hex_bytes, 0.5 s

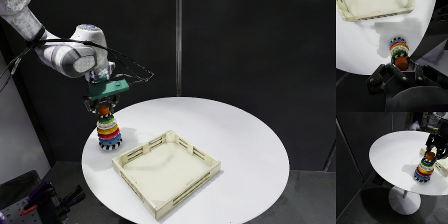R -273 399 721, -9 98 19, -83 3 -55, 59. Camera 568, -1 49 87, 100 2 0

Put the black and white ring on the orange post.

7F57FC7F27F57F78051AD
